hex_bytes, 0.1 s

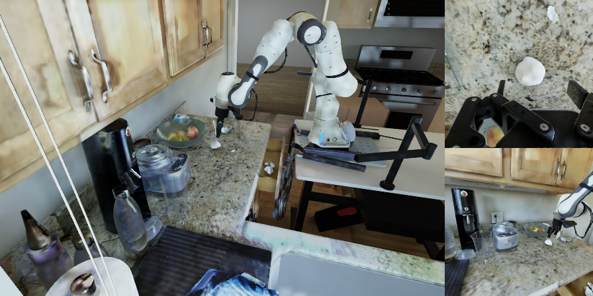R -22 658 1248, -14 99 3, -8 2 -100, 88. Camera 751, 0 52 86, 100 0 0

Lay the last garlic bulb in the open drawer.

80280488F7FC807817001
